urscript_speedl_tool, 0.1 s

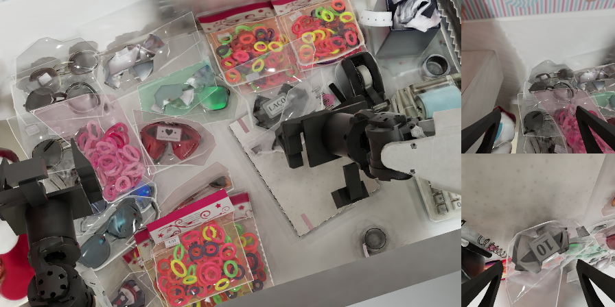R 112 911 291, -39 84 38, -90 -25 -37, 88. L -254 838 225, -28 34 90, 96 4 28, 89. Camera 982, 0 96 26, 100 0 0

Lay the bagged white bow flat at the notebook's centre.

speedl(in_tool([0.018, 0.001, 0.033, 0.00, 0.00, 0.00]), a=5) # right
rq_move(1) # right
speedl(in_tool([0.000, 0.000, 0.000, 0.00, 0.00, 0.00]), a=5) # left
rq_move(3) # left
